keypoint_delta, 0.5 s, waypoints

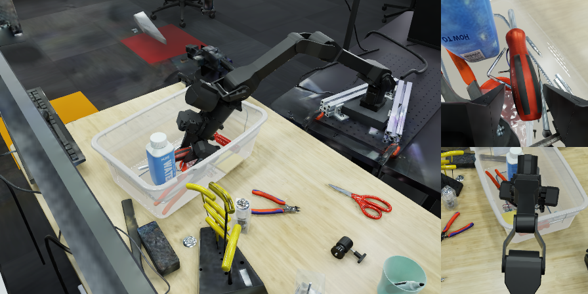R -97 688 799, -60 79 -15, -28 -3 96, 46. Camera 715, 0 64 77, 100 0 0

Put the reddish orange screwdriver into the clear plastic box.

R506456513507498475494500518
